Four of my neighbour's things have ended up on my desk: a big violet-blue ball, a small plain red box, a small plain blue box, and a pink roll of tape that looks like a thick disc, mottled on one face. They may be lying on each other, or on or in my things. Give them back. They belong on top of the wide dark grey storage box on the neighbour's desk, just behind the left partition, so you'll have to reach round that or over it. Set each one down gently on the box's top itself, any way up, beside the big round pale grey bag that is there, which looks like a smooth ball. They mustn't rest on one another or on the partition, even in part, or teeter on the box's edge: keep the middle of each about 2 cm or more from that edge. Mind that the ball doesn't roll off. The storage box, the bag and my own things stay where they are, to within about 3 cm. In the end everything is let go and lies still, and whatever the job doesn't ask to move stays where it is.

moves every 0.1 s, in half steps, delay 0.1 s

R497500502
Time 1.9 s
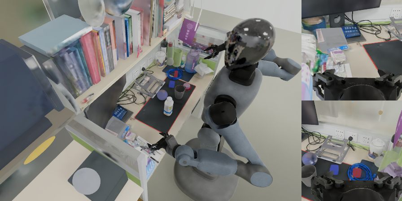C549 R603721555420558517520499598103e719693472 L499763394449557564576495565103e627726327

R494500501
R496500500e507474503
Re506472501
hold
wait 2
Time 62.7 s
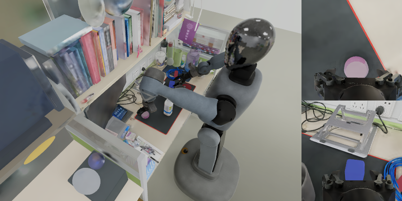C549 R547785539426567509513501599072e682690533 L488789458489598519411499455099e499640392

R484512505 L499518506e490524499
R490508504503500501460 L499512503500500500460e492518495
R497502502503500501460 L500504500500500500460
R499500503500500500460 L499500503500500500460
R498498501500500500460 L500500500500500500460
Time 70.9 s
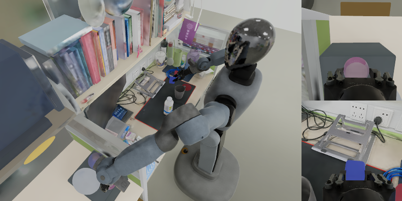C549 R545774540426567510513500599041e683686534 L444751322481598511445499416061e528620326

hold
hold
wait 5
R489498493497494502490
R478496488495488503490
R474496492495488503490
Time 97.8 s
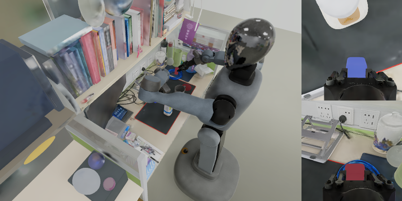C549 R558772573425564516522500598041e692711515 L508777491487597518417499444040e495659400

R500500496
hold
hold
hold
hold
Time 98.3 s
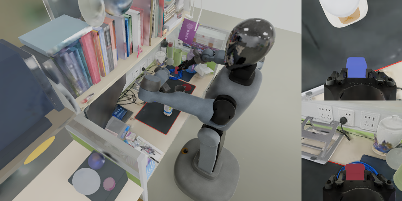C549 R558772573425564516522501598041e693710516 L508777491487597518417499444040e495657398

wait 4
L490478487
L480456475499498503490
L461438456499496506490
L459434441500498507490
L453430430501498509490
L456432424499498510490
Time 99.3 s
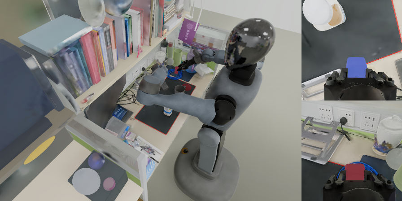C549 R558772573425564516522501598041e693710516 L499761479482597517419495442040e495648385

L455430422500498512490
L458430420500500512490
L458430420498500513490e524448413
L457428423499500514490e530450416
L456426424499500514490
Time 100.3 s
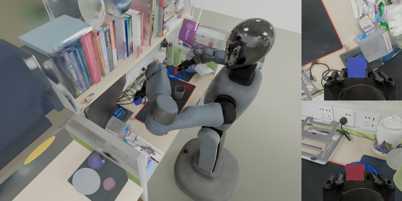C549 R558772573425564516522501598041e693710516 L474723438457589515423473442040e511630340

L455422422499498517490
L456424424498498515490
L455422419496498517490e626386479
L453420416497496518490
L458422416496496517490
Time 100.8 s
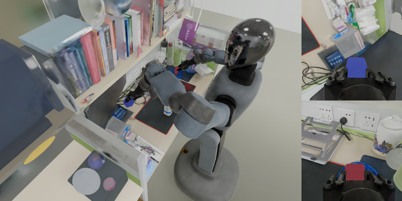C549 R558772573425564516522501598041e693710516 L462703418445582513429461441040e535613328

L462426418495498515490e615440493
L459422415495498515490e610452496
L458422416497498514490
L457424414498500513490
L458428413497502511490e571494482
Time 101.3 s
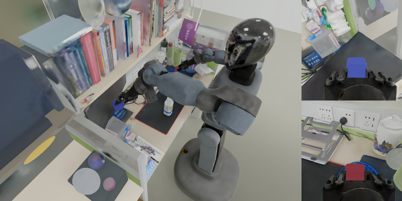C549 R558772573425564516522501598041e693710516 L452684398435575510433450444040e558603324

L460434412496504509490e562498486
L460440412495506508490
L465458420495506503490
L470468432498506501490e534484517
L473474437498506501490e535470535
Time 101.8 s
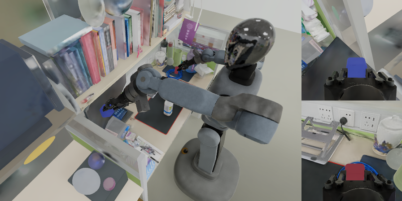C549 R558772573425564516522501598041e693710516 L444672378433573513432446451040e570604320

L473480425493506500490
L476492426493510497490
L475492429495510496490e500492512
L476502430497512495490e492494510
L477512425493514493490
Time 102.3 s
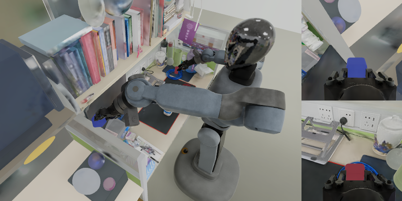C549 R558772573425564516522501598041e693710516 L438669361436575516426445462040e572601323

L478518426495514491490
L481526434496516490490
L486540438497518488490
L488544439497516488490
L493550446496516486490
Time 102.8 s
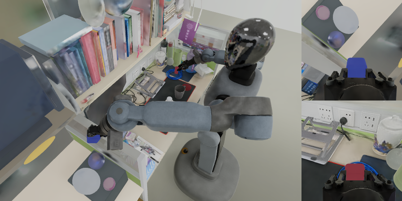C549 R558772573425564516522501598041e693710516 L435678346448582523415452478040e564605320

L495556454496518486490
L497560457496518486490
L501562464493518485490
L506566471493518485490
L509566476493518485490
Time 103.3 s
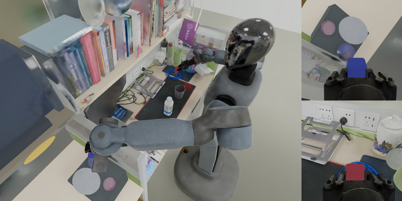C549 R558772573425564516522501598041e693710516 L436694337464589528407463496040e552611317

L512566481493518485490
L514566489493518485490
L515566491493518485490e456514513
L518566496492518484490e454512517
L521568499492518484490
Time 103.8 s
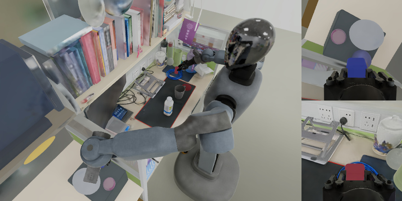C549 R558772573425564516522501598041e693710516 L440711334481595527404477515040e541617317

L523570503492520484490
L525568503492518484490
L526566508493516485490
L527566509493516485490
L527568509496516486490
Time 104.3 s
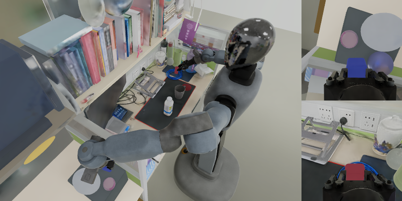C549 R558772573425564516522501598041e693710516 L447728336498597522405491531040e532622320

L524566509497514488490
L522558505496510490490
L515540505499506494490
L508534502
L502534499
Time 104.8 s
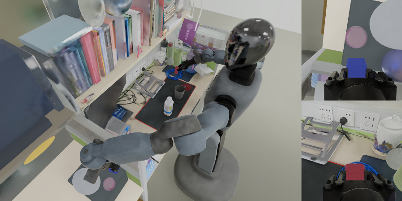C549 R558772573425564516522501598041e693710516 L451741338507598521408498539040e526627320

L502530499
L502524499
L502520499
L503518498
L503516498e501518486
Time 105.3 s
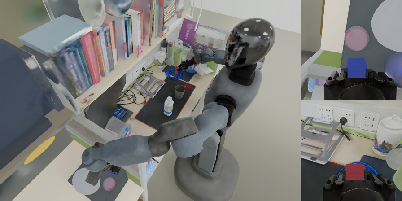C549 R558772573425564516522501598041e693710516 L451747338507598521408498539040e524630320

L503514498e502520485
L501512502
L500512500
L502510499
L502504496
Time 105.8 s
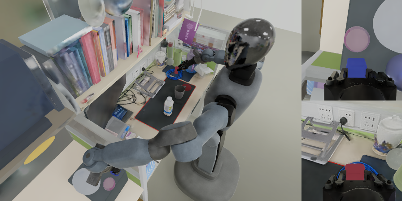C549 R558772573425564516522501598041e693710516 L451750338507597521408498539040e524632318

hold
hold
R496500498e498500501
R488502488498498501490e495504503
R474506476497496502490e489510505
R459510464494494506490e481516507
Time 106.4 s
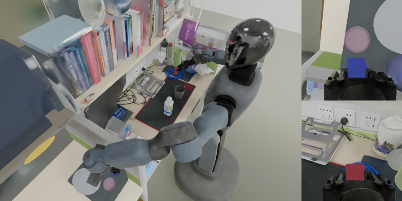C549 R556772570424563515520502598041e691711516 L451750338507598521408498539040e524632318

R446510451493492507490e475520508
R436510441491490508490e468524513
R423506432489488509490e460526515
R417504422489486509490e455528518
R408500411490484511490e449526520
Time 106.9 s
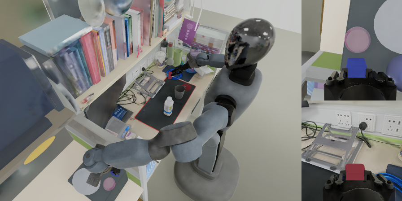C549 R538774554419558501510512599041e682716520 L451750338507598521408499539040e524632318

R403496400490482511490e442524524
R403492391490480511490e434522526
R401484385492478510490e429516529
R405482380495476508490e422510534
R410478377497474507490e418504534
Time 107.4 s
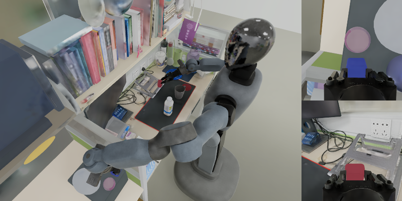C549 R513772524416550481490519598041e666721526 L451750338507598521408499539040e524632318

R421480375499472506490e416496535
R430480379500472504490e416488535
R441482384502472503490e416480535
R452486391506474501490e418470534
R464494403509476499490e421464532
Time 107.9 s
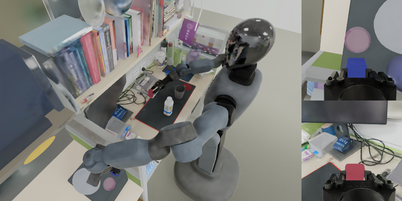C549 R496767492421548461466519592041e645717535 L451750338507598521408499539040e524632318

R476498414512476500490e424458530
R484504428513476499490e428452528
R490510445516478495490e433448525
R495512461516482495490e440446520
R499514475517486497490e449446517
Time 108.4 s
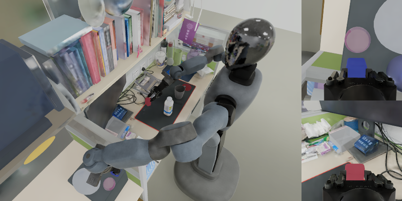C549 R492768474432555452448510585041e627706541 L451750338507598521408499539040e524632318

R503518486517488497490e456450513
R505516492514488496490e461452510
R503514501512492497490e467458508
R501512506510494496490e475466506
R503510505508496498490e483476503
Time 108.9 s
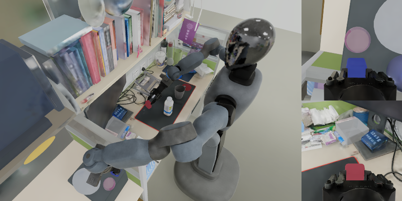C549 R494772471438562453441502580041e618695544 L451750338507598521408499539040e524632318

R501506506506498499490e489484502
R502502503e496494500
R500500500
hold
hold
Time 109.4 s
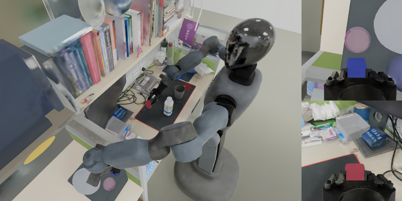C549 R494773472439564454440500580041e616693544 L451750338507598521408499539040e524632318

hold
R498512501
R498524501
R501532502
R503534501
R501522502
R501524502
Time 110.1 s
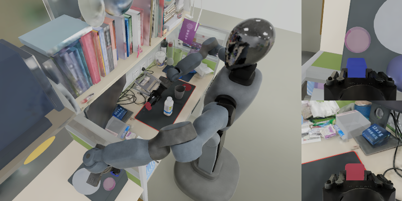C549 R494778472439564454440500580041e615695543 L451750338507598521408499539040e524632318

R499528503
R504528502
R502520503
R501516502
R503512501500500500528
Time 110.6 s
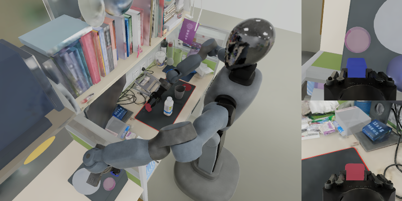C549 R493783472438564454440500580041e614697543 L451750338507598521408499539040e524632318

R503508501500500500528
R501504502500500500524
R502504503500500500508
R502504503
R502506503
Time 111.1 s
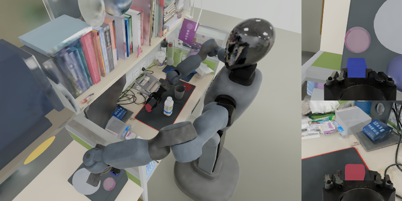C549 R493783472438563453440500580067e614697542 L451750338507598521408499539040e524632318

R501504502
hold
R504492502
R507484503
R509468506
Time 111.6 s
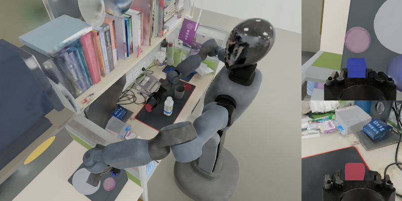C549 R494783473438564454440500580067e615696543 L451750338507598521408499539040e524632318

R509454506
R511438510
R513430511
R506454506
R499482498
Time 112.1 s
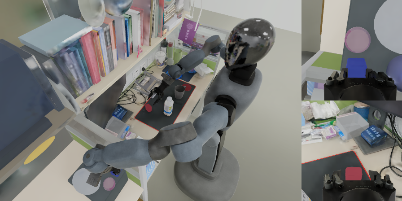C549 R497771475438564454440500580067e620691546 L451750338507598521408499539040e524632318

R502498496
hold
hold
hold
hold
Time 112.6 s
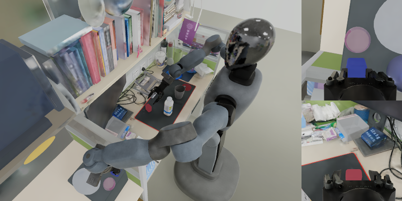C549 R497770475438563454440500580067e624692546 L451750338507598521408499539040e524632318

R504496510497502499500e512504500
R515488533491508501500e546514502
R533480569488516503500e591524503
R555478605489522505500e627524497
R575476630491524505500e646510490
R594474642498522504500e651490483
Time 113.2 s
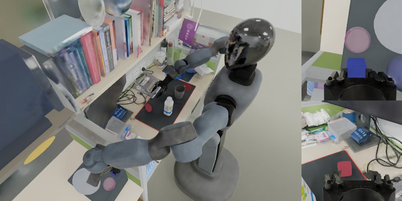C549 R508765496430558458452506587067e644693545 L451750338507598521408499539040e524632318

R603474641504520500500e638470476
R597474621509516499500e614456475
R580476589511508498500e584456479
R551486549508504498500e547470485
R519492516e517488494
